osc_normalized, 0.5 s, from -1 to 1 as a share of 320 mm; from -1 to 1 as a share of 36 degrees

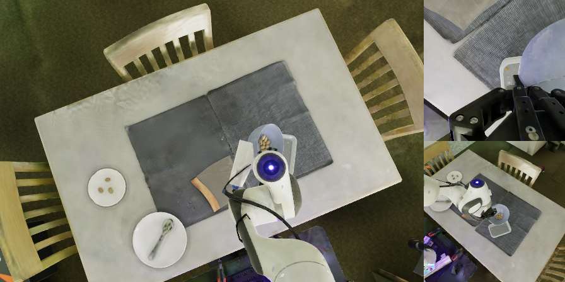R 454 -166 147, 2 -14 -99, 79 -61 10, 5. Camera 451 32 1294, 13 -5 -99, -38 -93 0

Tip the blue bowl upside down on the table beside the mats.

[0.004, 0.000, -0.002, -0.001, 0.005, -0.002, 1.00]
